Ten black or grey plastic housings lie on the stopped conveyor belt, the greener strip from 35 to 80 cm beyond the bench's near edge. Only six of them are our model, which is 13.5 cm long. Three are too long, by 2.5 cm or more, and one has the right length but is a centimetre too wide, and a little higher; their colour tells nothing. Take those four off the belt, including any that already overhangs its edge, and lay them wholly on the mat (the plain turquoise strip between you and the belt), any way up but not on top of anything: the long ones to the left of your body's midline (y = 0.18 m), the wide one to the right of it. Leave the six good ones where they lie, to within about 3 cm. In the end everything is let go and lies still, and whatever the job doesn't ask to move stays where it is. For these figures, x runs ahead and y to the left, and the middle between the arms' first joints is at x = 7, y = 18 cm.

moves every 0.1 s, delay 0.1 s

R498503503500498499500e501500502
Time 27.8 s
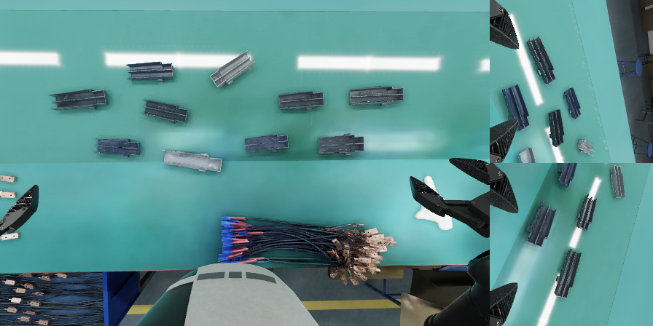C593 R600629239477583551592501539093e587605142 L380627239530560574592502461093e415608130

R492510511499492497500e505500508
R483520520497483495500e510500517
R475529528495475492500e514500525
R469538530495470490500e517499530
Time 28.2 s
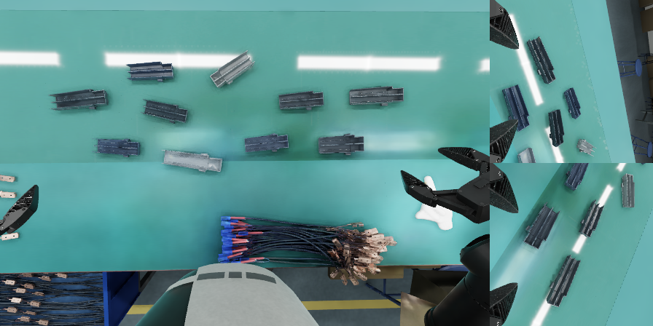C593 R595636246473587542581497558093e590605147 L380627239530560574592502461093e415608130

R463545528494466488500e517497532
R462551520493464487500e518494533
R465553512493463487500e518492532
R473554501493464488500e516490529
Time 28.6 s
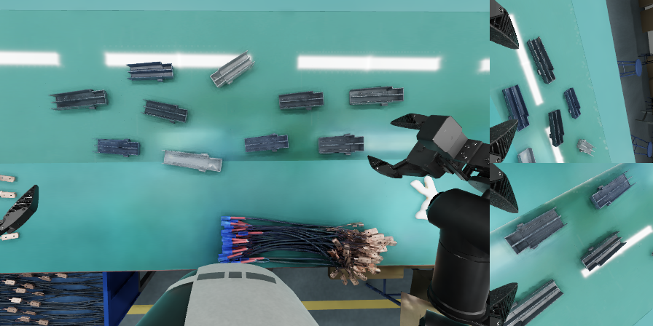C593 R579658255475595517535492593093e598602160 L380627239530560574592502461093e415608130

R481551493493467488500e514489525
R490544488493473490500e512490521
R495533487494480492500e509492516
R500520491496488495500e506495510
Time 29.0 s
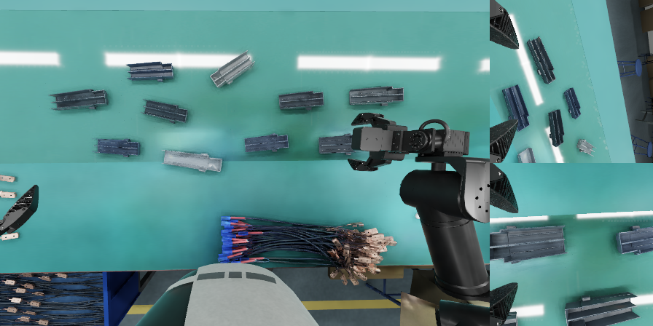C593 R575673251483599501500499600093e602599166 L380627239530560574592502461093e415608130

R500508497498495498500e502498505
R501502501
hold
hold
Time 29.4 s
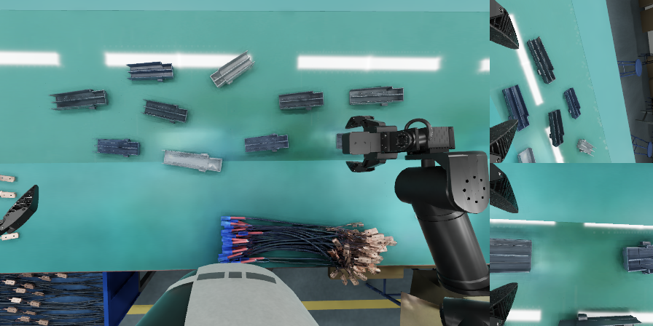C593 R575675251484599500497500600093e603599168 L380627239530560574592502461093e415608130

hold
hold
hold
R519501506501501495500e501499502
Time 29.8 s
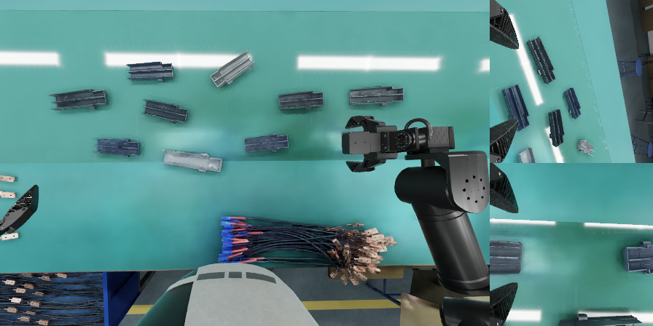C593 R575675251484599500497500600093e603598169 L380627239530560574592502461093e415608130

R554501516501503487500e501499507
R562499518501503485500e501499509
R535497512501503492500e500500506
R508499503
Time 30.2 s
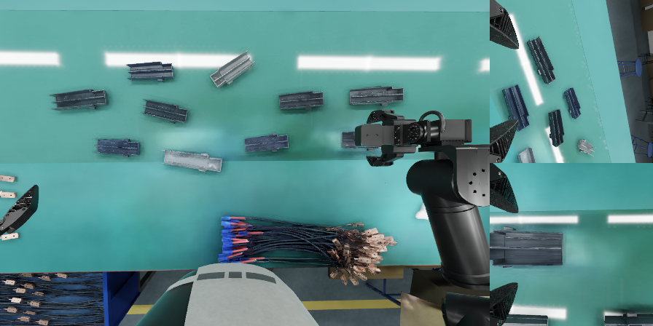C593 R593675255500600500500500600093e603598170 L380627239530560574592502461093e415608130

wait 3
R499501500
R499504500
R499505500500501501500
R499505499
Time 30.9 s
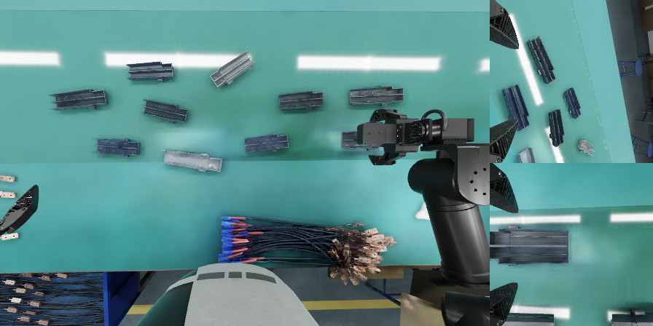C593 R594676255500600500502500600093e604598171 L380627239530560574592502461093e415608130

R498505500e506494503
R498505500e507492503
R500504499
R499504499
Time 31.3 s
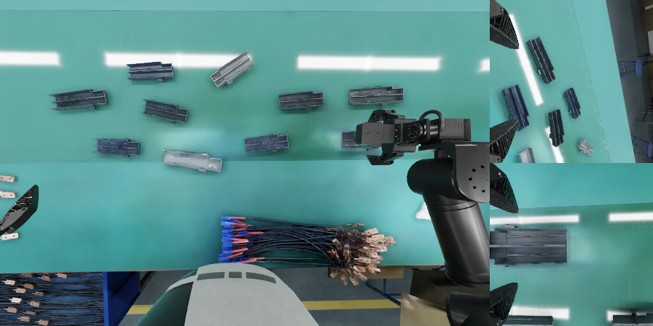C593 R593678255499600500502500600093e605597171 L380627239530560574592502461093e415608130

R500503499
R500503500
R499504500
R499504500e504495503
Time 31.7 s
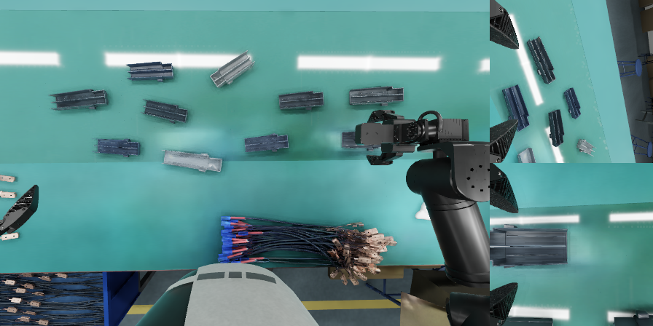C593 R594678255500600500502500600093e605597172 L380627239530560574592502461093e415608130

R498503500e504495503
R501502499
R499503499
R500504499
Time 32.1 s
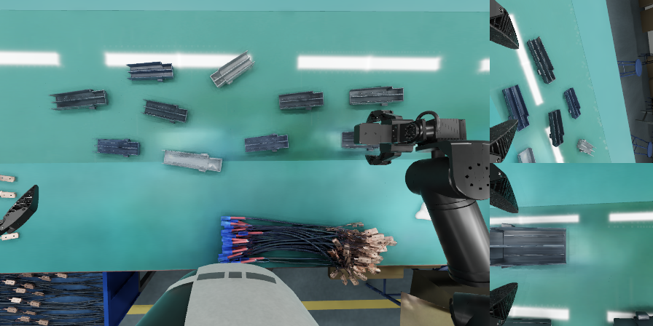C593 R593680255500600500502500600093e605596172 L380627239530560574592502461093e415608130

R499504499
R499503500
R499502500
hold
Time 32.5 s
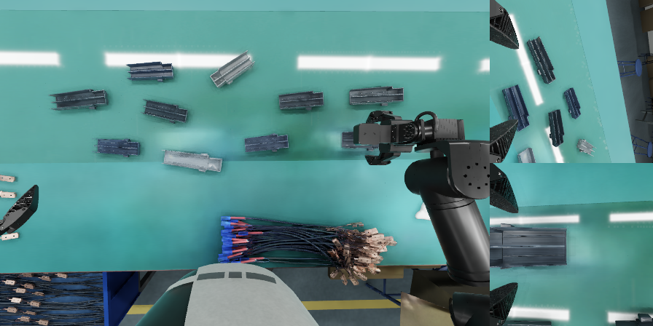C593 R594680255500600500502500600093e605596172 L380627239530560574592502461093e415608130

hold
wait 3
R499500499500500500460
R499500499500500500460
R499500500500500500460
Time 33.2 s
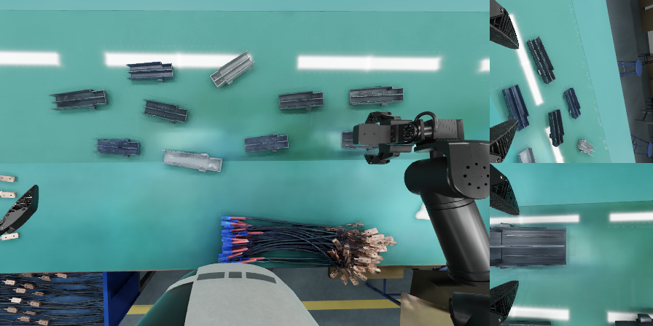C593 R593681255499600500502500600063e605596172 L380627239530560574592502461093e415608130

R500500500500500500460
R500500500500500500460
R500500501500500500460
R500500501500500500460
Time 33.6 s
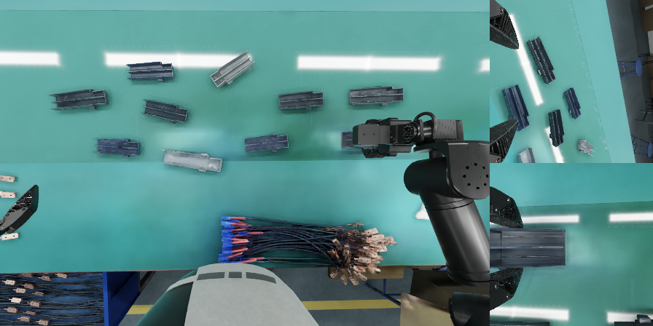C593 R593681255499600500502500600053e605596172 L380627239530560574592502461093e415608130

R500500500500500500460
R500494500
R500488500
R501484500
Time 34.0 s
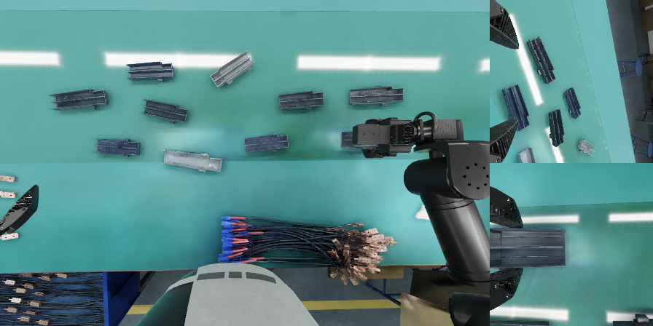C593 R593679255499600500502500600053e606596172 L380627239530560574592502461093e415608130

R502485501
R502491500
R502496500
R502499499
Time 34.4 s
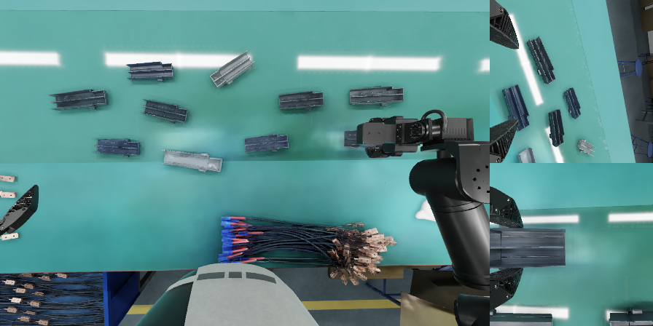C593 R593675255499600500502500600053e607595172 L380627239530560574592502461093e415608130

hold
hold
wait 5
R497501494e502498496
R488505479501500498490e507492486
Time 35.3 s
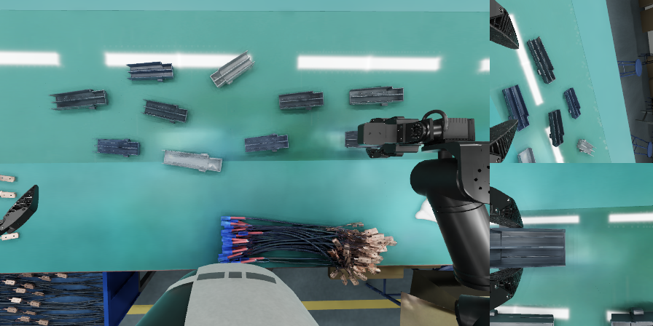C593 R593675254499600500502500600053e608593170 L380627239530560574592502461093e415608130

R477509458e512484476
R464511437500497499490e515477470
R460508427498497501490e515474472
R462504431497497502490e512476478
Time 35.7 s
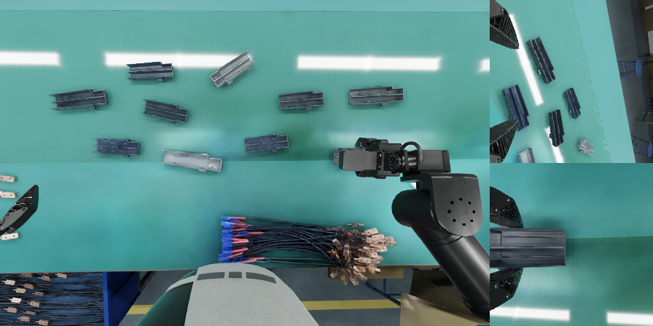C593 R581677235501600502502498600053e611587162 L380627239530560574592502461093e415608130

R474501451497498502490e508483488
R488500477e503492495
R497500494
hold
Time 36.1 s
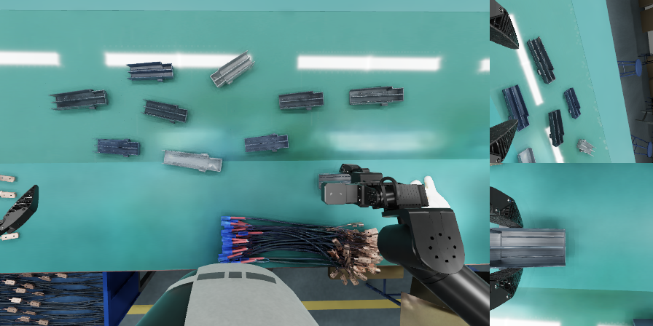C593 R574677223499600500500500600053e614582157 L380627239530560574592502461093e415608130

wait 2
R500501500
R500503500
R500504500
R500504501
R499503502
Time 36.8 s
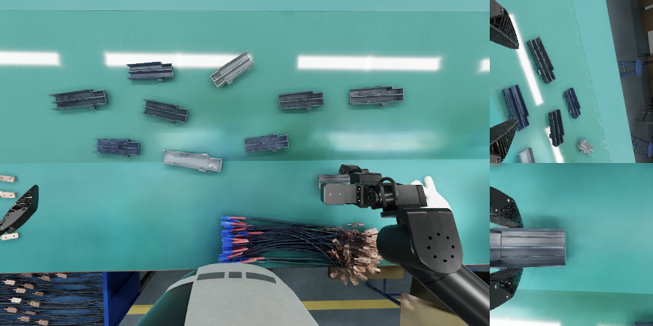C593 R574678223500600500500500600053e614582157 L380627239530560574592502461093e415608130

R499503501
R499503501
R500503501
R500503502
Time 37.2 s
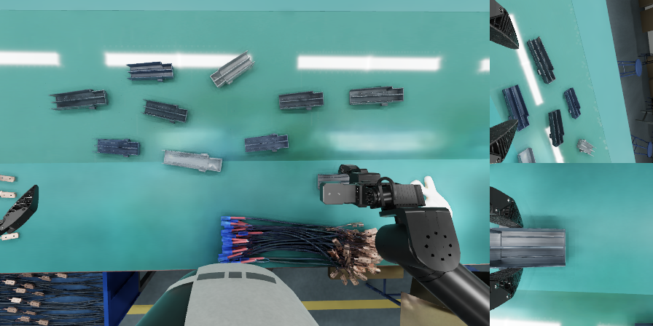C593 R574679223500600500500500600053e613582157 L380627239530560574592502461093e415608130

R500502501
hold
hold
hold
R499500501500500500540
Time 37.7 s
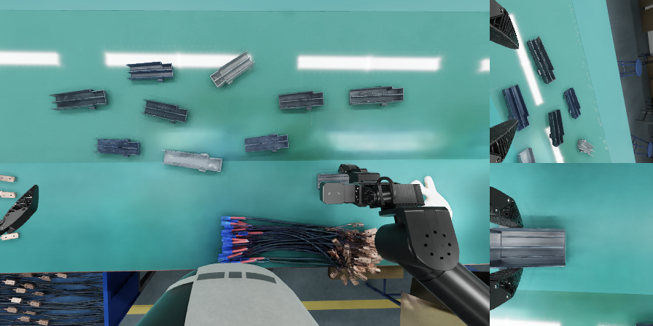C593 R574680223500600500500500600053e613583157 L380627239530560574592502461093e415608130

R499500501500500500540
R500498500500500500537
R501495500500500500520
R500490500500500500506
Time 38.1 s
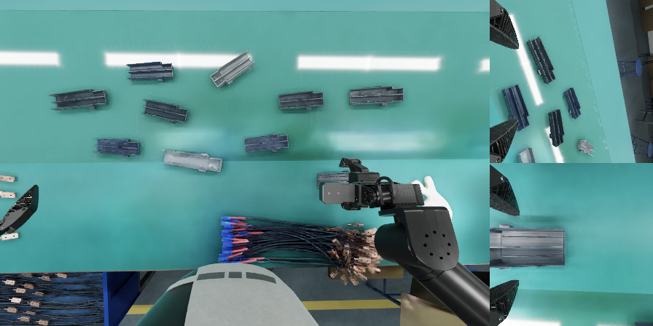C593 R574679223499600500500500600092e614582157 L380627239530560574592502461093e415608130

R500486500
R500484500
R501486500
R501492500
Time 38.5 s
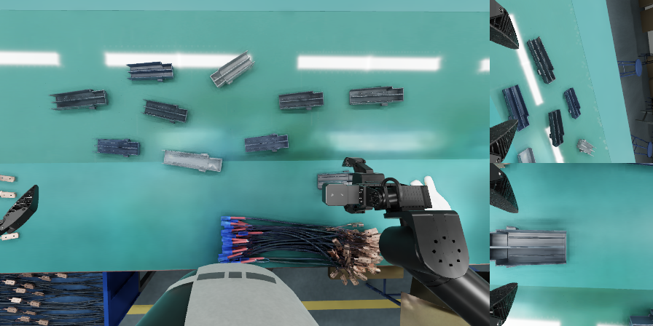C593 R574674223499600500500500600093e615580157 L380627239530560574592502461093e415608130

R500497500
R500499499
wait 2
R502500503e500501502
R507501512e498505506
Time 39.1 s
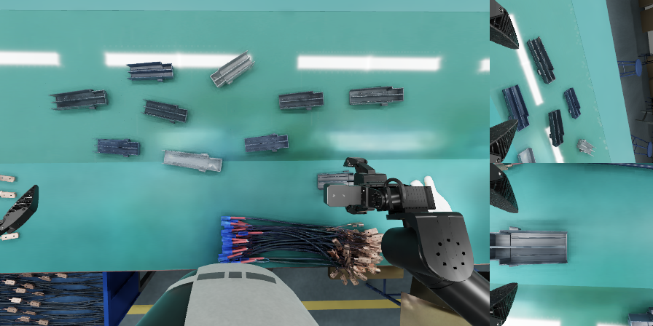C593 R574674224499600499500501600093e615581159 L380627239530560574592502461093e415608130

R513501526499500499500e497510512
R519499539498500499500e495514520
R521496548498500501500e493515525
R522490554498501502500e493515529
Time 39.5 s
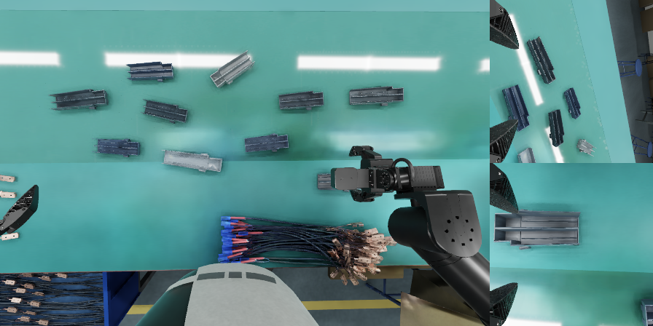C593 R582673237499600495499505600093e613584166 L380627239530560574592502461093e415608130

R522484556498501503500e492513533
R519478555499500504500e492510534
R516475550500500504500e492507533
R512475543500500504500e493504530
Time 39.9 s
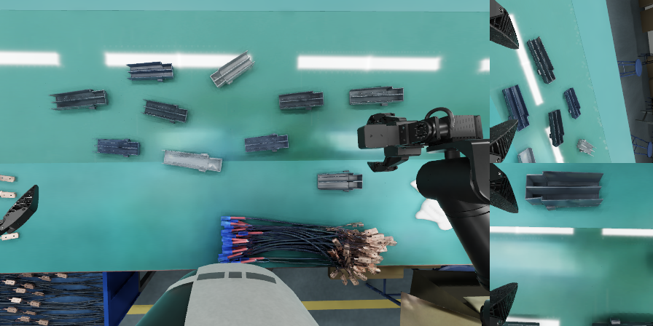C593 R590666254494600492498507600093e611588176 L380627239530560574592502461093e415608130

R508479533500499504500e494502525
R504486521e496500516
R501494508e498500507
hold
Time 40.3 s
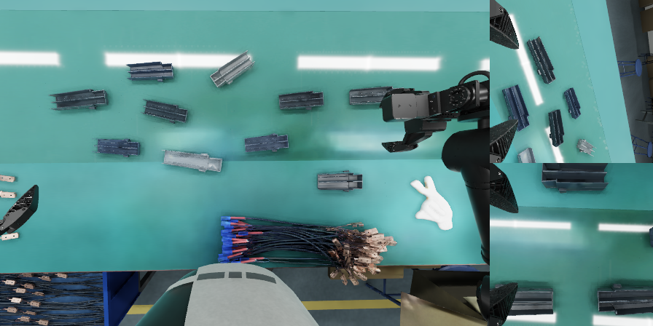C593 R592660263491599493497507600093e610588183 L380627239530560574592502461093e415608130

hold
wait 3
R499502502e499500503
R499508507499499502500e498500509
R498516515499499503500e496499516
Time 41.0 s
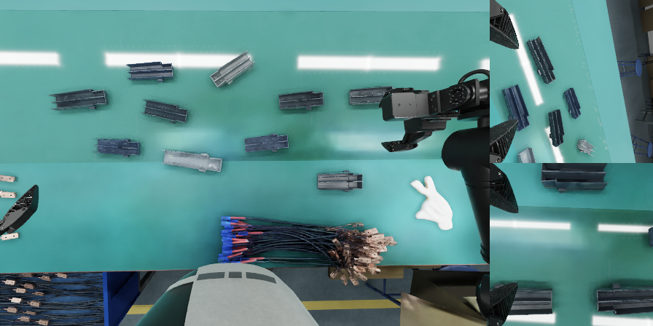C593 R592663265489599492495508600093e609588187 L380627239530560574592502461093e415608130

R500521521500499503500e494498522
R501522525501499503500e493496526
R505521528501500503500e493493529
R510518531502500502500e492490531
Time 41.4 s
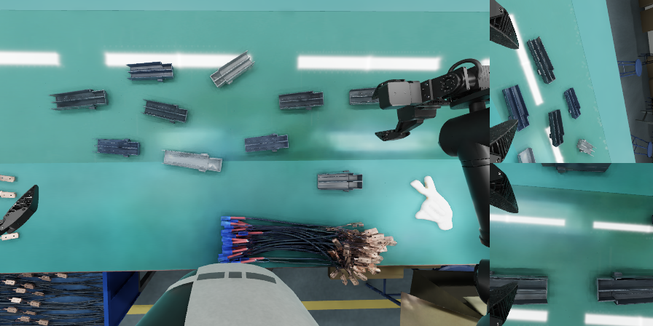C593 R592671273485599492494507600093e608587194 L380627239530560574592502461093e415608130

R516513532503501501500e492488530
R520507531503502500500e493487528
R521502527504503499500e494487523
R519498522504503499500e496488517
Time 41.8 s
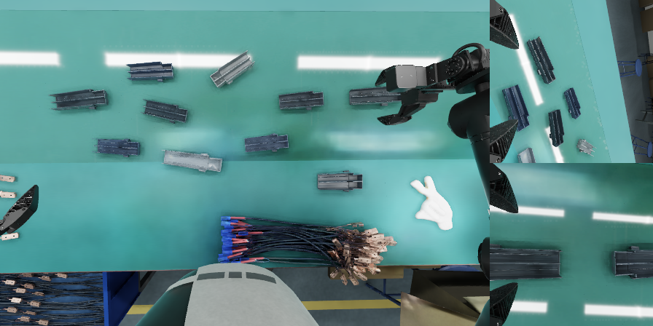C593 R599674285483599498496502600093e605583204 L380627239530560574592502461093e415608130

R514498513e498492511
R508498507e499496505
R501499503
hold
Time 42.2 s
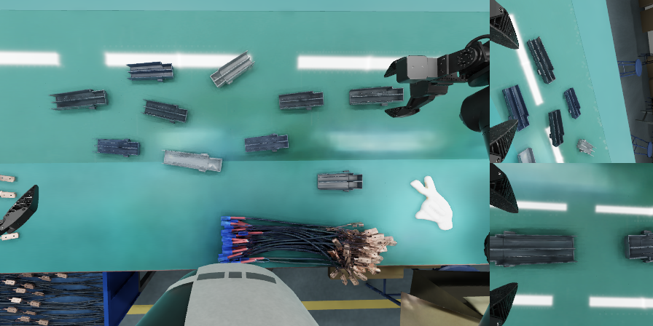C593 R603674288484599499497501600093e605580208 L380627239530560574592502461093e415608130

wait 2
R499502500
R497504500
R497505499
R497505498
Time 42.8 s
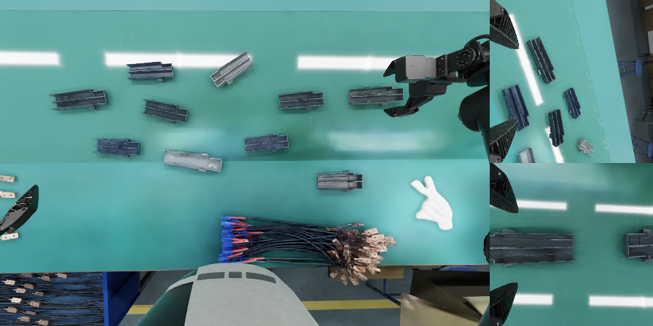C593 R602675288484599500497500600093e605581208 L380627239530560574592502461093e415608130

R499505498
R499505499
R500506499
R501505499
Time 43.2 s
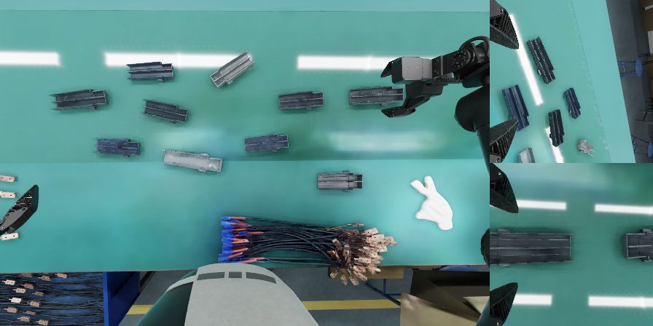C593 R601676288484599500497500600093e604581208 L380627239530560574592502461093e415608130

R501505499
R500504499
R500504499
R501504499
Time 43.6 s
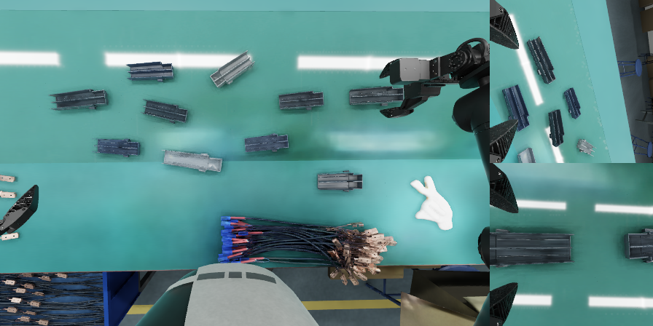C593 R601677288484599500497500600093e603582209 L380627239530560574592502461093e415608130

R501505499
R500504499
R500504499
R500504500
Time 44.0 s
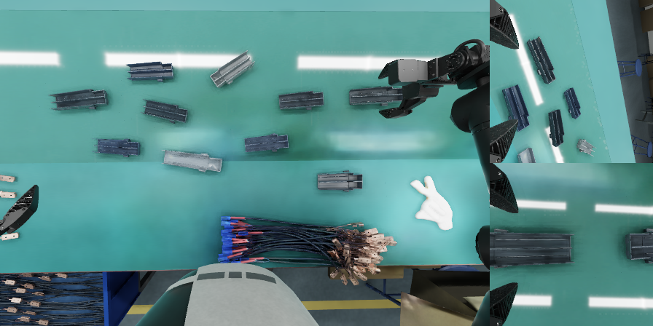C593 R601678288484599500497500600093e603582209 L380627239530560574592502461093e415608130

R500504499
R501504499
R501503500
R501502499
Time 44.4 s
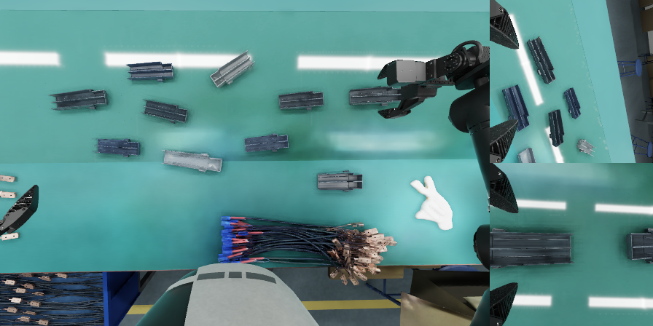C593 R601680287484599499497500600093e602583209 L380627239530560574592502461093e415608130

hold
hold
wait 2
R501500500500499499460
R501500500500499499460
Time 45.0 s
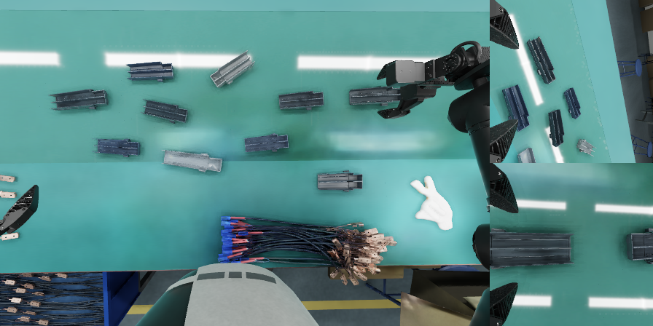C593 R601680287484599499497500600088e602583209 L380627239530560574592502461093e415608130

R500500500500500500460
R500500500500500500460
R500500500500500500460
R500500500500500500460
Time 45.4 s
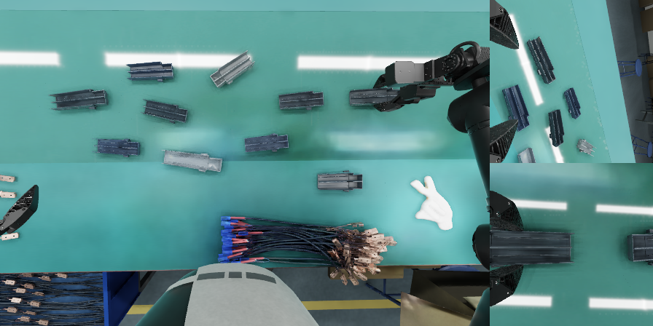C593 R601680287484599499497500600046e602583209 L380627239530560574592502461093e415608130

R500500500500500500460
R500500500500500500460
R500494500
R500488500
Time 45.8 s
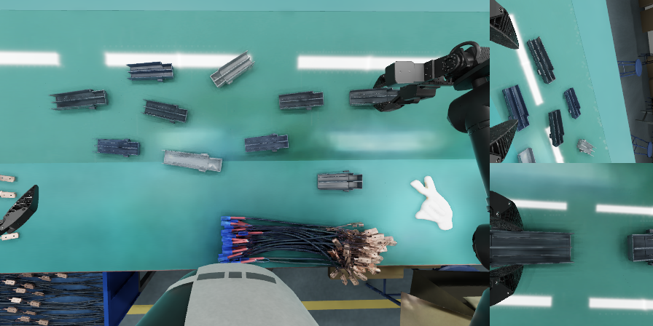C593 R601679287484599499497500600046e603582209 L380627239530560574592502461093e415608130

R500484500
R500485500
R500485500
R500489500
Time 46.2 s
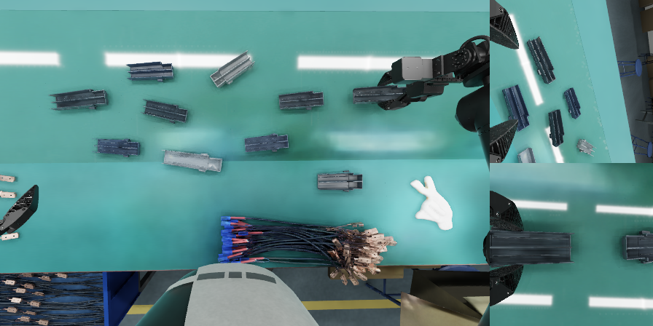C593 R601673287484599499497500600046e605580208 L380627239530560574592502461093e415608130

R500494500
R499498500
hold
hold
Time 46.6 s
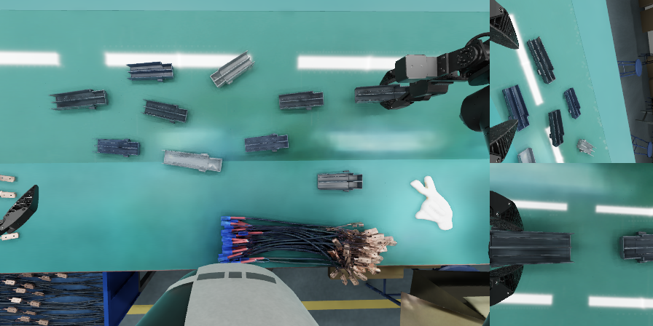C593 R601672287484599499497500600046e606580207 L380627239530560574592502461093e415608130

hold
R493500501500500501490e500501500
R475499504501498502490e497502502
R450497506501494503490e494504506
R423495506500491505490e489506510
R403491502500489507490e486506513
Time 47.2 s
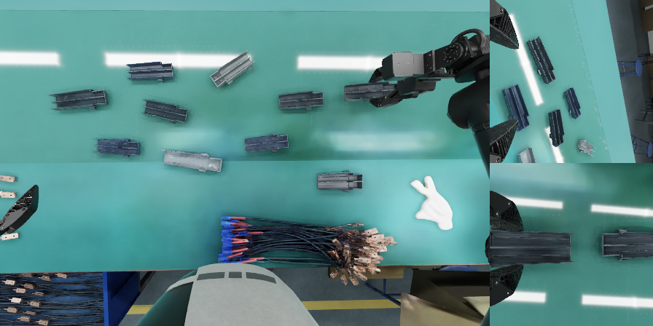C593 R585671290481598499492499600046e604581209 L380627239530560574592502461093e415608130

R389486493500487508490e484506514
R382481480499485508490e483506515
R379477466498484508490e481506516
R384473452498483508490e480505516
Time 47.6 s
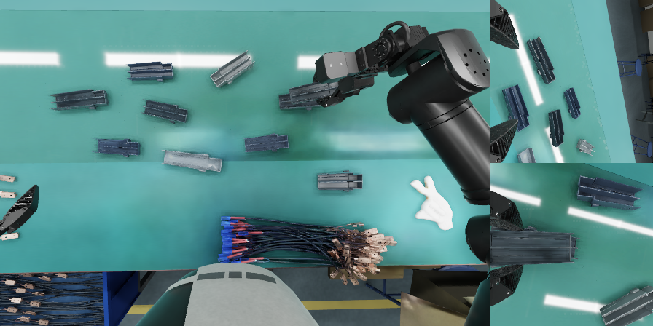C593 R539664285471595494475499597046e597583215 L380627239530560574592502461093e415608130

R394471439497483507490e480503516
R409471431496483506490e480502515
R425472428497483505490e481501514
R443476432497485503490e483501512
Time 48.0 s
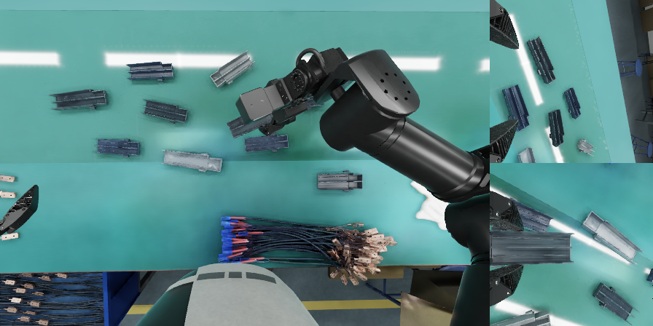C593 R498651258465592481452500588046e590584221 L380627239530560574592502461093e415608130

R459480440497488502490e485500511
R473484453498491501490e489500508
R485491472499494501490e493500505
R493496488500497500490e497500502
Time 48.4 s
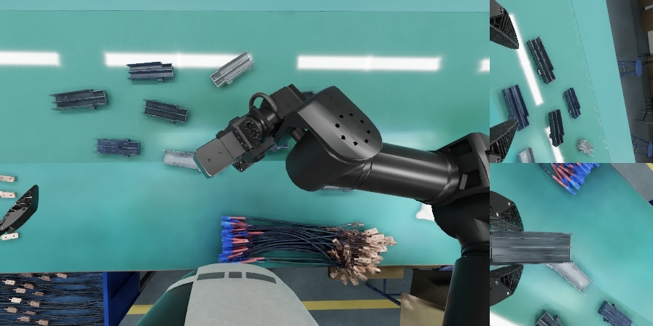C593 R488646242466590475443502582046e586585224 L380627239530560574592502461093e415608130

R499500497
R499500499
hold
hold
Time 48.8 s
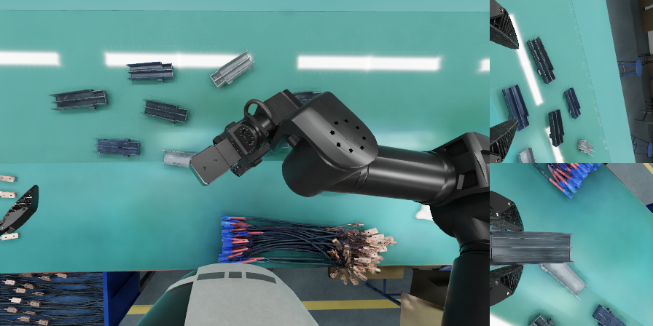C593 R488646242466591475443502582046e583587224 L380627239530560574592502461093e415608130

R485516479499496501490e490511498
R454545429497490503490e468533492
R433562380494485506490e451550482
R458539408494488504490e468534485
R476519439496492503490e480521487
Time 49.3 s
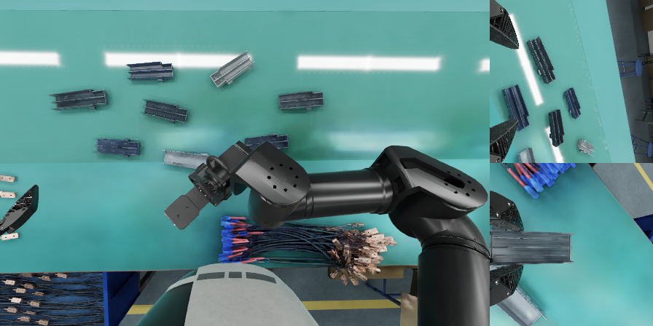C593 R468663211465587465431501572046e573597222 L380627239530560574592502461093e415608130

R487508477500498502490e490509494
R495504481
R500501500
hold
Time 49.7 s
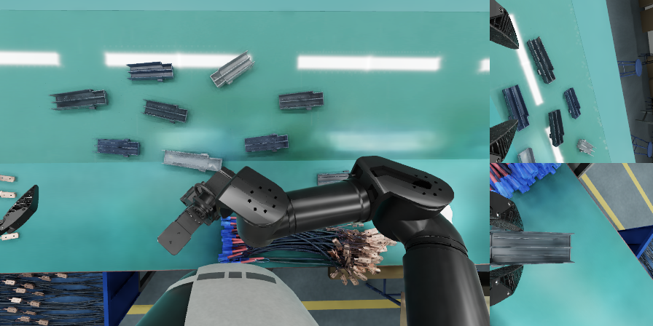C593 R464665205465587465429500571046e569601219 L380627239530560574592502461093e415608130

hold
R500506500
R500511500
R501514499
R501514499
